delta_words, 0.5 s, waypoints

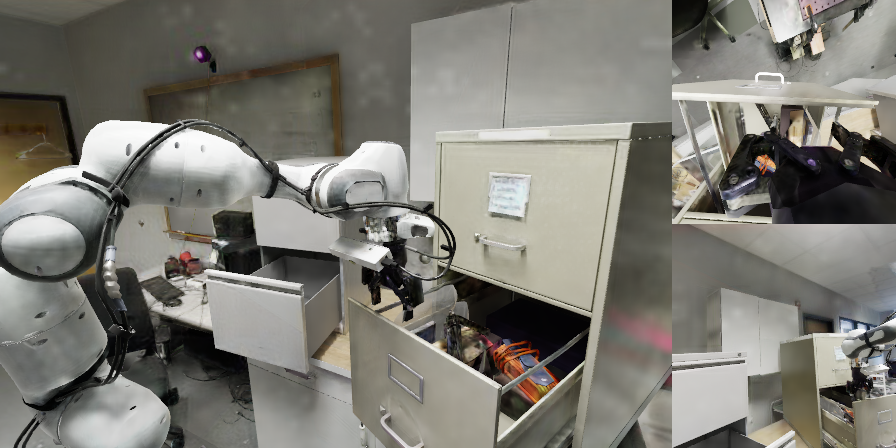R 100 358 636, 5 100 1, -59 2 81, 88. Camera 768, -1 25 97, 100 4 0

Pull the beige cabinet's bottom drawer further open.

R left 1 down 11 near 43 tipnear 1 cw 3 tipleft 3
